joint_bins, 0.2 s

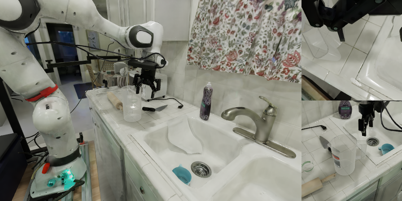R joints 5 -19 -2 -129 -1 100 -32, 402 16 403, -19 -2 -98, 57 -82 -9, 88. Camera 123 -612 658, 41 83 -38, 89 -45 0

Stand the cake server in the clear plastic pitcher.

132 140 127 138 128 124 102 255
